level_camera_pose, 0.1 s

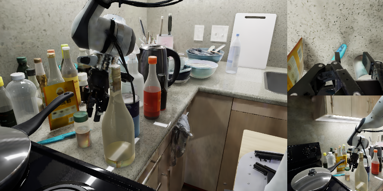R -177 364 634, -24 93 -29, 75 -2 -67, 43. Camera 422, 0 41 91, 100 0 0
R456591409476593471575498433043

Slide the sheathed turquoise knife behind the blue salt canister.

R452592409474591469576500435044
